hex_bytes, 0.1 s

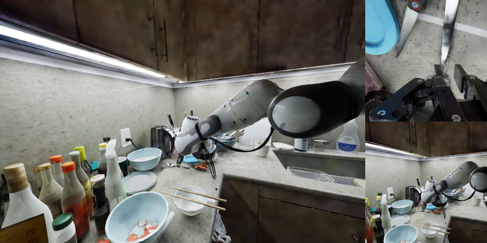R -41 386 741, -26 90 36, -27 29 -92, 24. Camera 571, -1 15 99, 100 5 0

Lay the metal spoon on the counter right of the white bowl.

8017FF824800800800BC8
